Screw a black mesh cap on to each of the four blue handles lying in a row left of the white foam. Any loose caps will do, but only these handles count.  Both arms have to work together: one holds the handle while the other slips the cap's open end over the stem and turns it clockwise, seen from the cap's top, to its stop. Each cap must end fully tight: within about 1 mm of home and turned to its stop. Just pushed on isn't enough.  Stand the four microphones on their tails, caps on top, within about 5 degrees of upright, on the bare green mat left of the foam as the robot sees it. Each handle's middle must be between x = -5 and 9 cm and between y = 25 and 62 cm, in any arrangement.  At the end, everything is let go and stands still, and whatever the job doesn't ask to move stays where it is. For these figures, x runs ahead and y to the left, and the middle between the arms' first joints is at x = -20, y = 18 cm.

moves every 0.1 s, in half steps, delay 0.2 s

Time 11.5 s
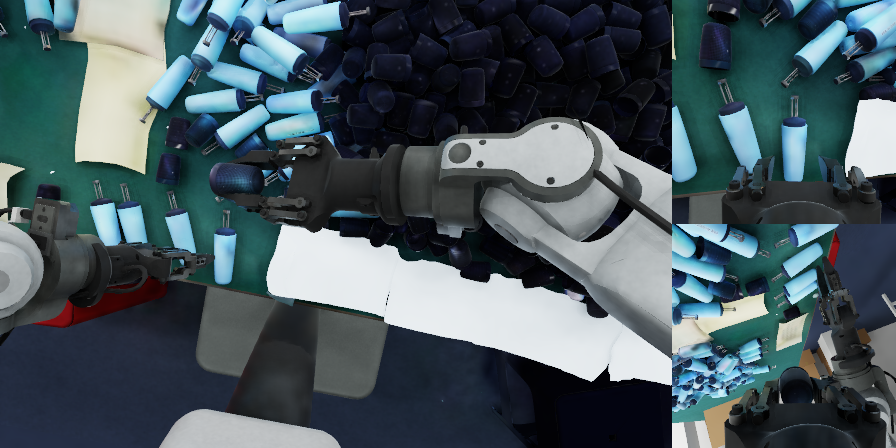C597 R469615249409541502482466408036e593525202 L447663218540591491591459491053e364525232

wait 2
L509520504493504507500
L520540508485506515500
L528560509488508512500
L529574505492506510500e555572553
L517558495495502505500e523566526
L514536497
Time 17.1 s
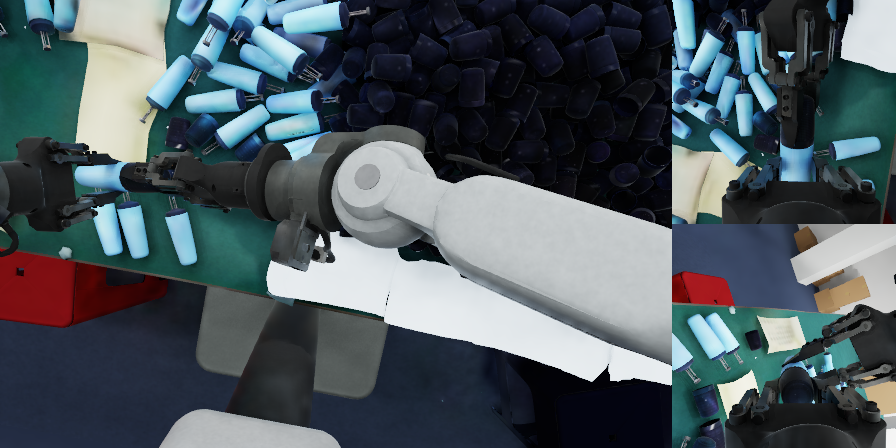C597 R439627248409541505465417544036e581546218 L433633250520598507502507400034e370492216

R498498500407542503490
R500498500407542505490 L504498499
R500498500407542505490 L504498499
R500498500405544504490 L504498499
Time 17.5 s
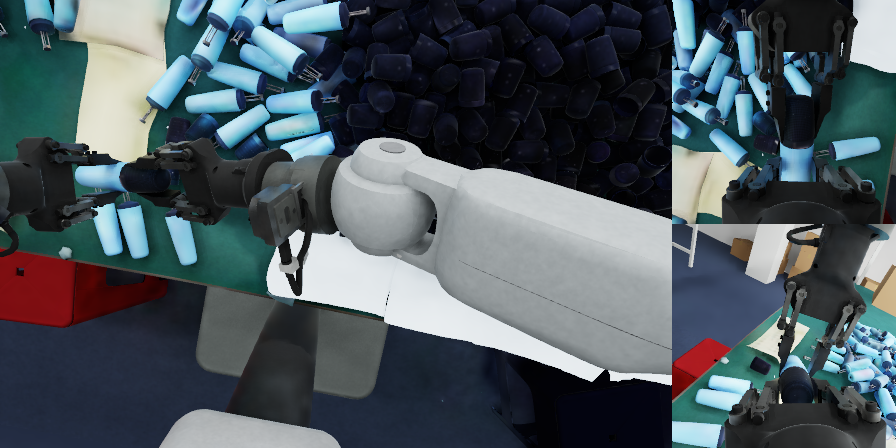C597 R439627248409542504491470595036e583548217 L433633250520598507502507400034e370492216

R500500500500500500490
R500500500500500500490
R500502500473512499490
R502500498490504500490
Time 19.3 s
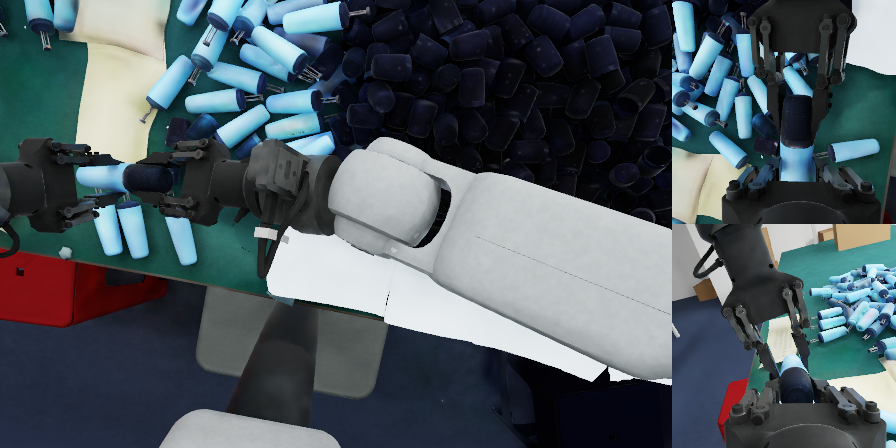C597 R439627248410543504515522596035e585552215 L434632250521598507502507400034e370492215

R500500498500500500519
R500500498500500500519
R500500500500500500516
R500502502500500500505
hold
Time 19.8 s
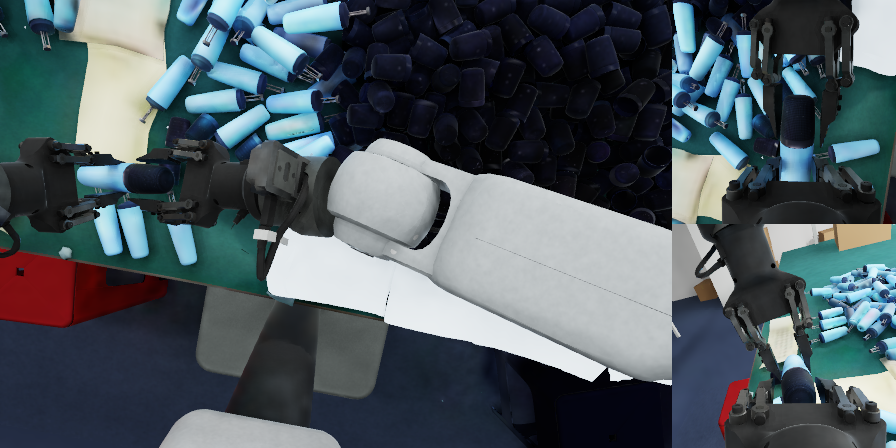C597 R439627248410543504515522596050e585552215 L434632250521598507502507400034e370492215

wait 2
R522490500
R544480498
R568472503518494499500 L503510493500494492490e497500496
R578470502535484500500 L510520488501490482490e478516490
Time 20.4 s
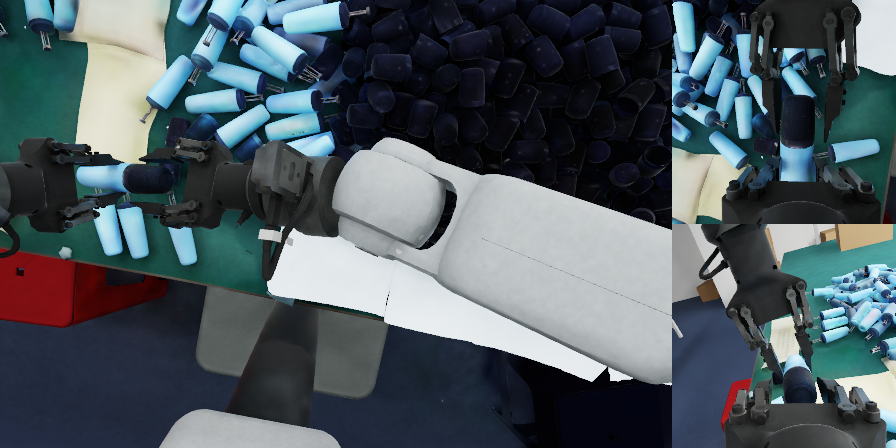C597 R440626247410543503514522596052e586552214 L434632250521598507502507400034e370492215

R560478505563472498500 L518540466497480462490
R540490509587464498500 L526554456496472446490
R527494501591458497500 L526562444493468440490
R527498501591458497500 L530562445495468440490
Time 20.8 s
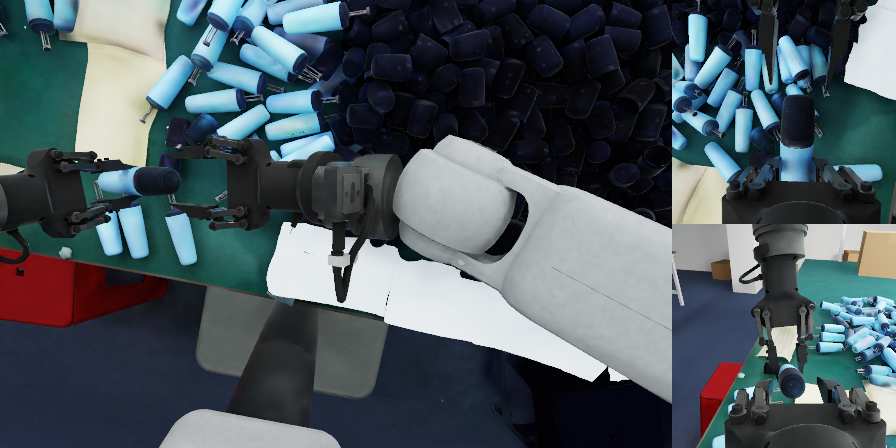C597 R453620248409542504497485599052e594547205 L437638247540591511514506401034e361501211

R525496505593460497500 L540558442504466444490e421646438
R527496505593460497500 L551556433510466447490e433664423
R525492503593458499500 L570546420517468448490
R523492506591458499500 L570546418522466453490
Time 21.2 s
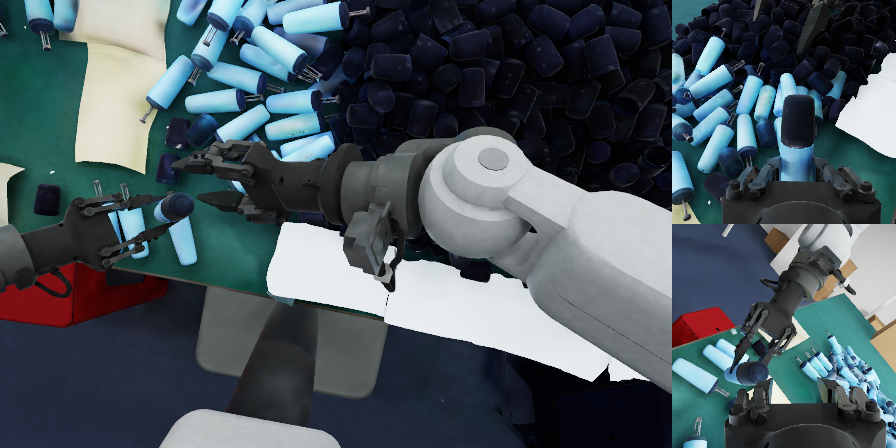C597 R458620248409542503468426559052e597546202 L446650237571566527537499407034e343530198

R519496505569470499500 L565546427518468456490
R513496506547480501500 L554554439515472461490
R507498503522490500500 L528556466512484477490
R505500503 L509558482506492489490
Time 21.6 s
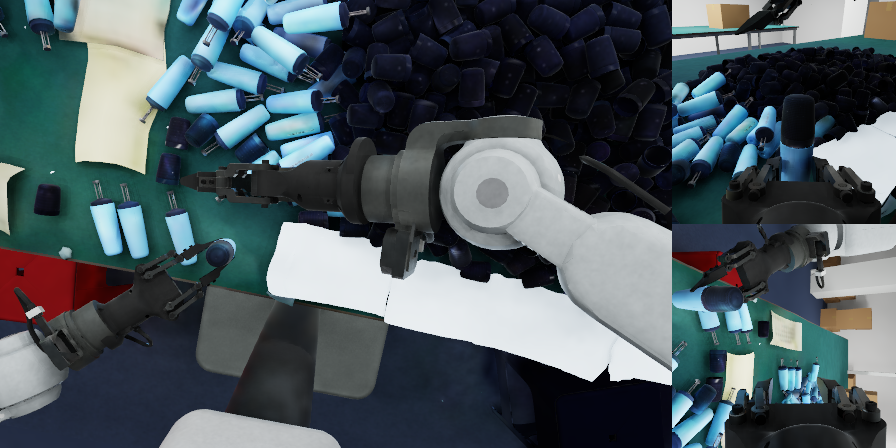C597 R461619248409541503459409502052e599548199 L460657223579536549553497416034e338566172

L498534502505496495490
Re497482507 L500520500
Re497482507 L500506502
L498506500
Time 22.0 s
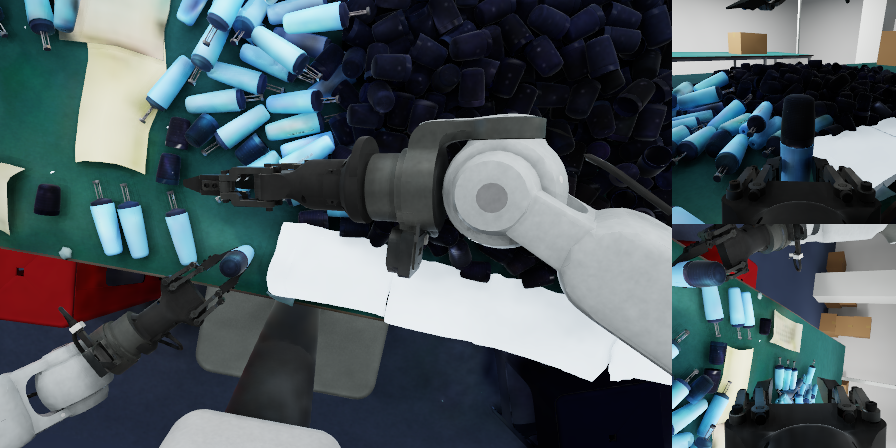C597 R462618248409541503459409492052e600548198 L464666219579522558560496420034e345583157

L498506500
L498504500
L498504500
L498506500
L498504500
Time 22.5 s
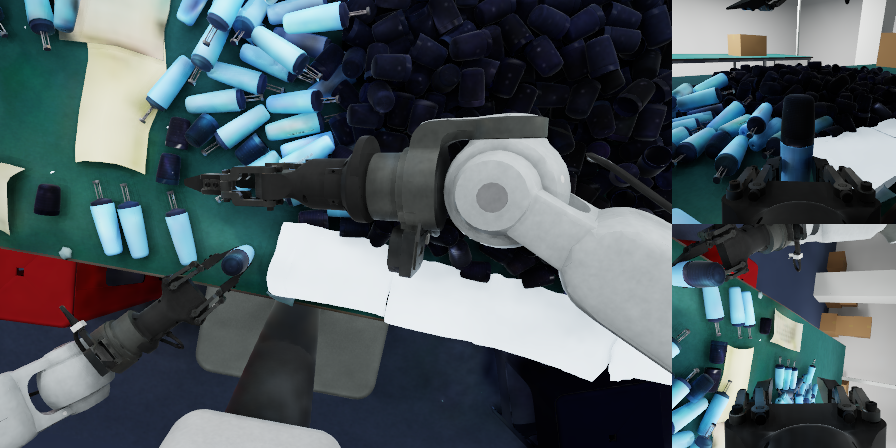C597 R462618248409541503459409492052e599547199 L464666219579522558560496420034e345583157

L498504500
L498504500
L498504500
L498504498502500498490
L495504497505500495490
L495502497507500493490
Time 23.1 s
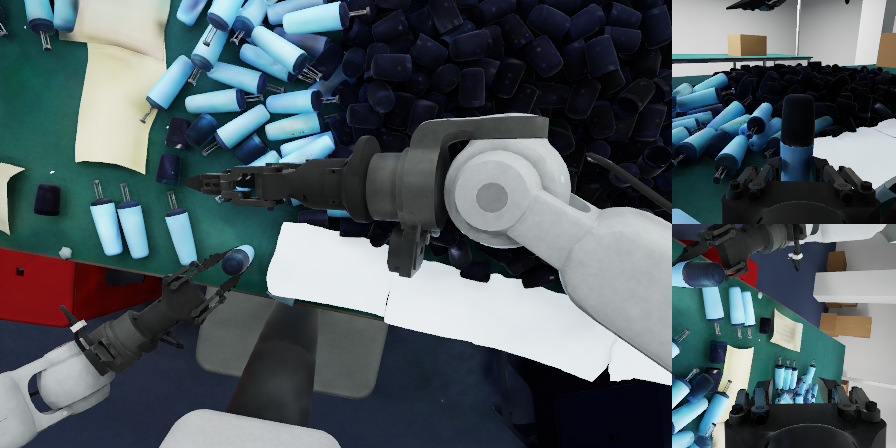C597 R462618248409541503459409492052e599546199 L464666219579521558560496420034e345584157

L495502497505500493490
L496502499
Le504504489
Le504504489
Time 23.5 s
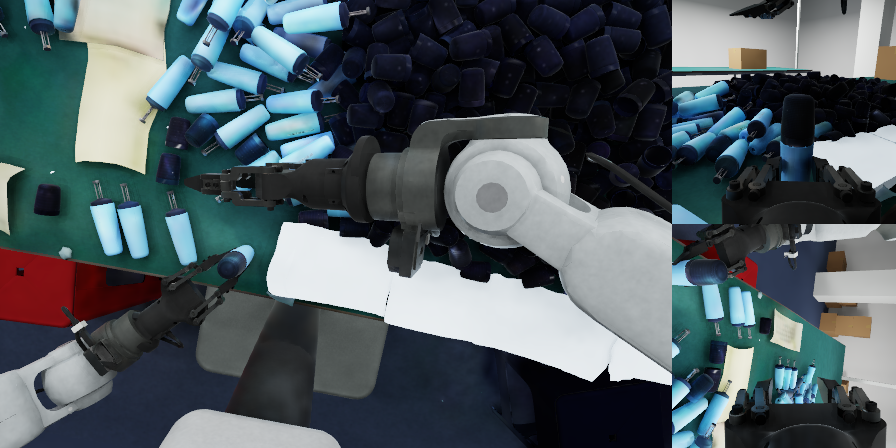C597 R462618248409541503459409492052e599546199 L463666218580516558560496420034e346585155

hold
hold
hold
L500502500500498500520
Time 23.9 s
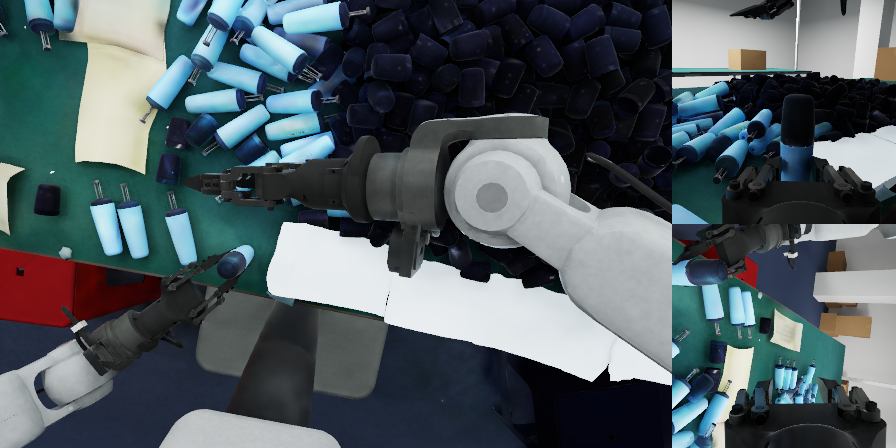C597 R462618248409541503459409492052e599546199 L463666218580515558559496420034e347586154

L500502500500498500520
L500500500500500500518
L502494500502500498506
L502496500
hold
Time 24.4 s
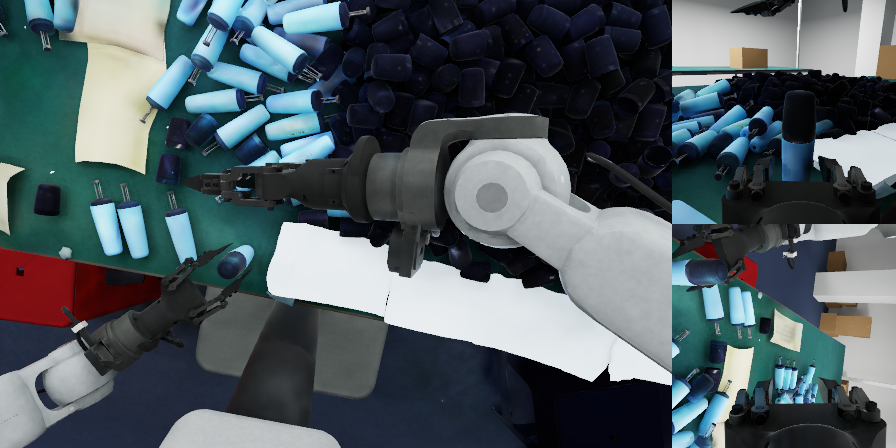C597 R462618248409541503459409492052e599546199 L463667218579515559560496420052e347586153

hold
hold
L493496493
L484492489
L463488485493500505500
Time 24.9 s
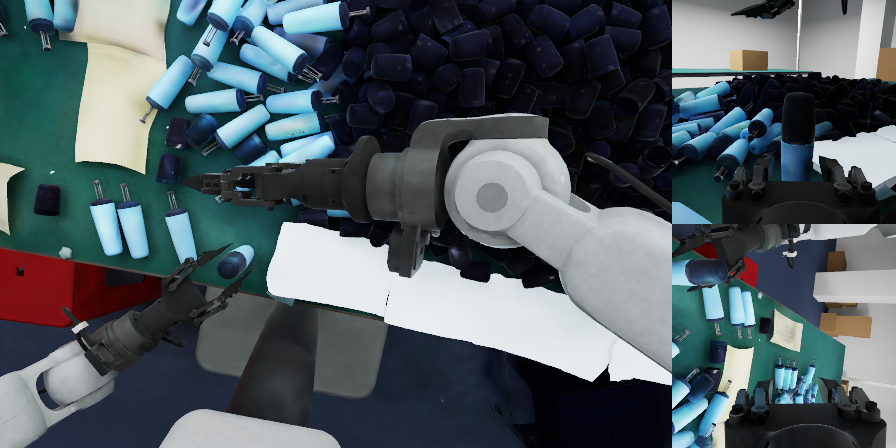C597 R462618248409541503459409492052e599546199 L463666218579515559560496420053e347585154

L450480483487498507500
L443476501470494516500e454398560
L441476519453492523500e453370607
L448462538446492525500
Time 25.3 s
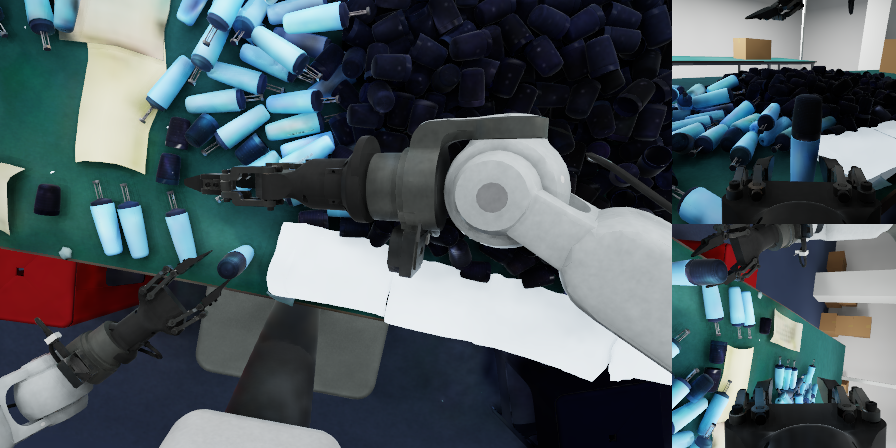C597 R462618248409541503459409492052e599546199 L453665216577525559562492422053e342573161

L453466541440490528500
L459466542440492528500
L455472541437492530500e601310678
L452484560435484535500e587346595
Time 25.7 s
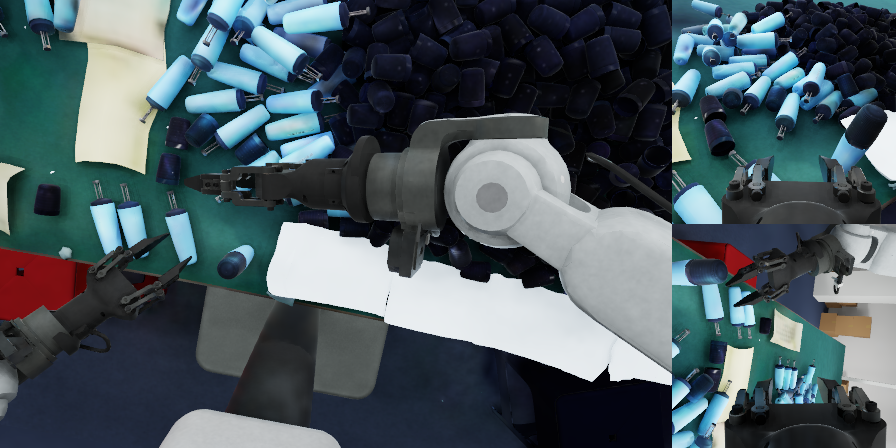C597 R462618248409541503459409492052e599546199 L439662224563562548573475436053e340542194

L454492580434474539500e565392551
L473500597440470536500e550452548
L486508607447468532500e556490571
L496510586466478523500
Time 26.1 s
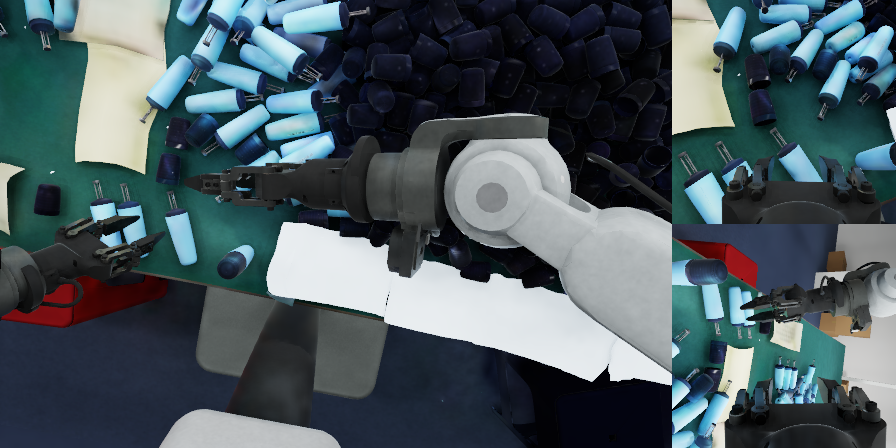C597 R462618248409541503459409492052e599546199 L429662230543587523585470456053e353518215

L500510563485488515500
L494508523491494508500
L498502511
hold
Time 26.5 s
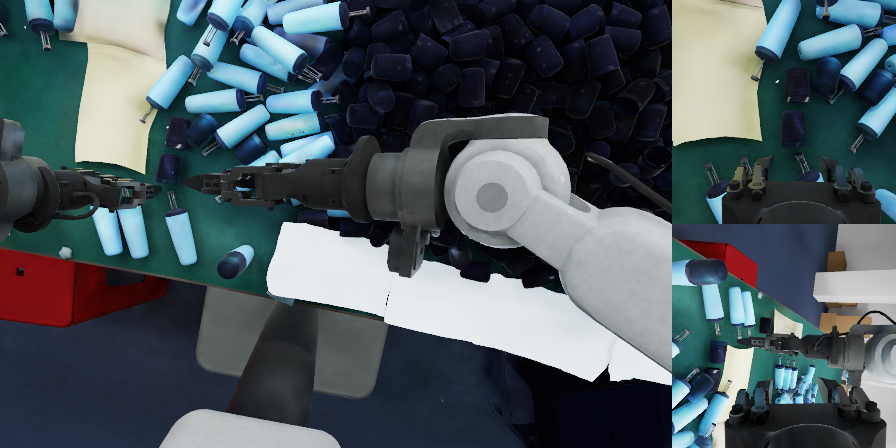C597 R462618248409541503459409492052e599546199 L427663246523597502595477480053e364517228

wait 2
L505522505499500506500
L512544510500498510500
L519562513500500508500
L516576507499500506500
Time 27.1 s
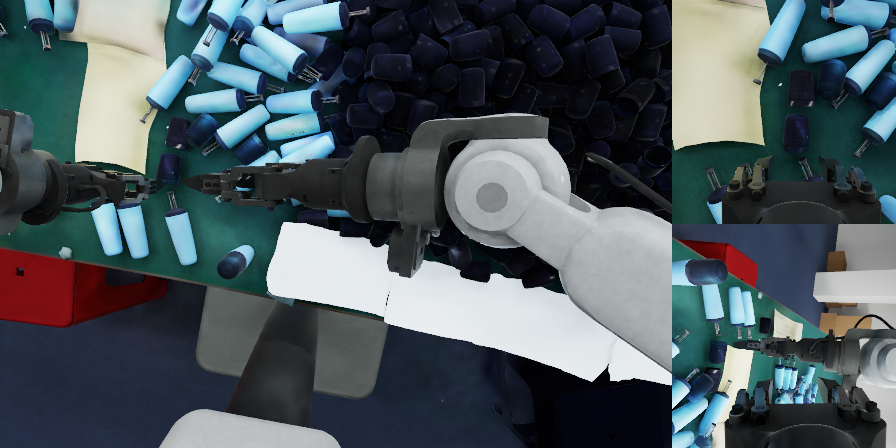C597 R462618248409541503459409492052e599546199 L427666247520598501596480481053e367519232

L509560506
Re495486507 L506538501
Re495482507 L505516503500500500460
L502506502500500500460e496510499
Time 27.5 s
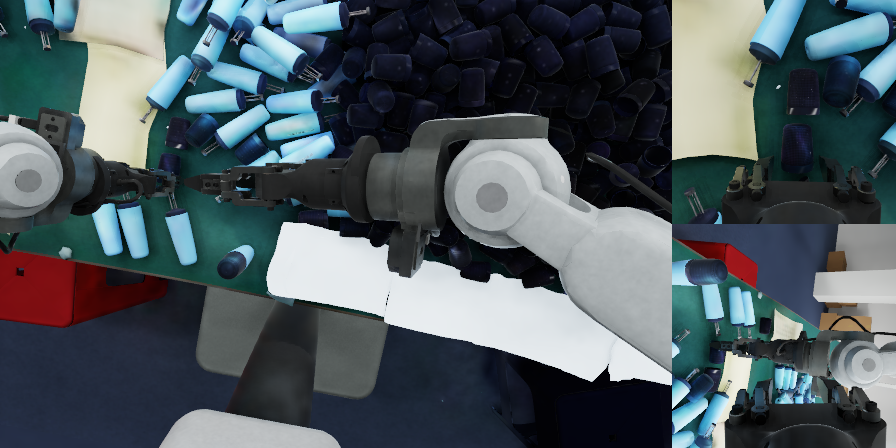C597 R462618248409541503459409492052e599546199 L430679248517599501597484481053e374527241

L502500502500500500460e493508497
L500500500500500500464
L500484502500500500464
L500470502500500500464
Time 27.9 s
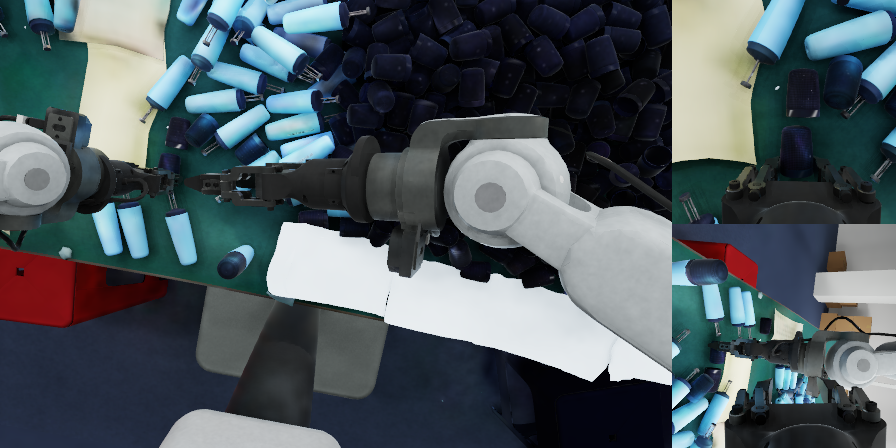C597 R462618248409541503459409492052e599544200 L430680248517599501597484481037e374529242

Re495484507 L507438503506518499490
Re493482507 L510416500511534496490
L521398504522562490490e458434441
L525394501530586488490e454434429
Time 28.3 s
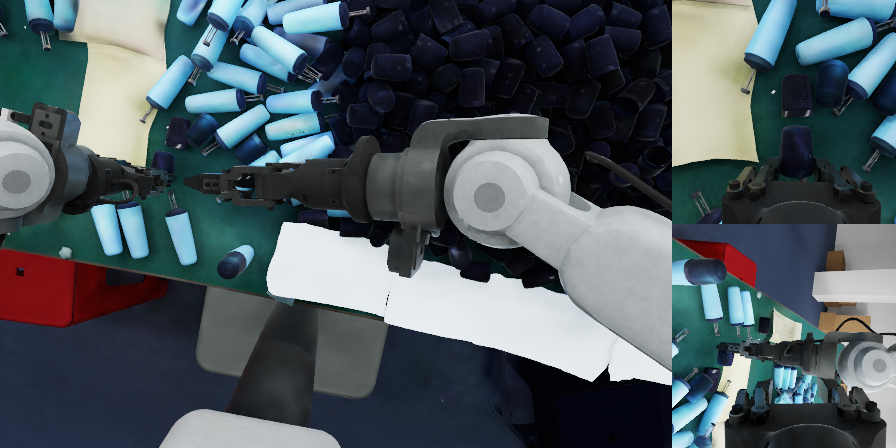C597 R462618248409541503459409492052e598543200 L431672249517598502595484472037e372522238

R490502500 L532390498534594485490
R482504499 L536388495536596485490
R473508497 L533390492534590485490
R467508498 L535394491532586486490
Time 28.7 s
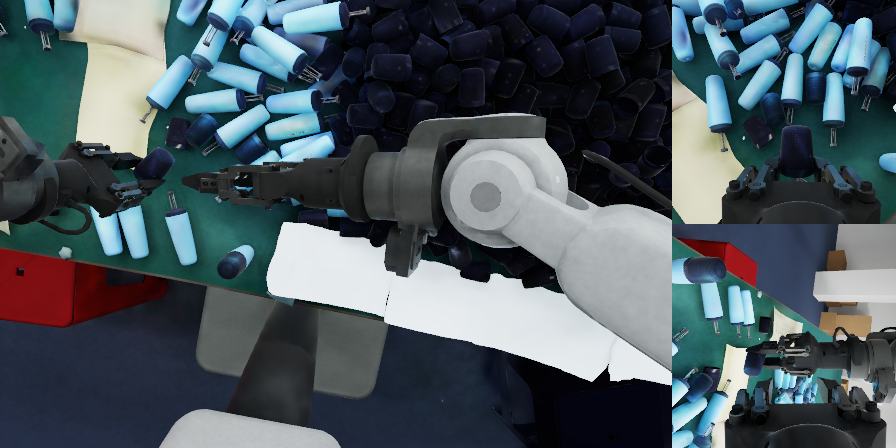C597 R461619249409541503459409492052e597543202 L436650251531595509556490418037e365508224

R469508498 L524424496525560491490
R475508499 L514452497515536495490e487482464
R486506501 L507478497507518497490e488500480
R496502501 L504492501
